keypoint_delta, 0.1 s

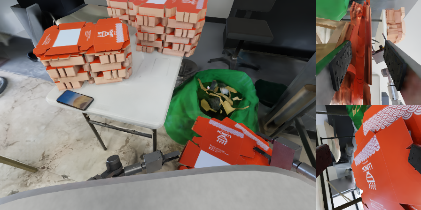R 526 732 353, -34 47 81, 18 88 -44, 93. L 102 787 303, 95 0 31, 1 -100 0, 39. Base. Head -6 50. Camera 564, 0 77 64, 100 0 0

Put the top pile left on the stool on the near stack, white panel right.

R505501500498498500500505495 L500500500500504500500495500
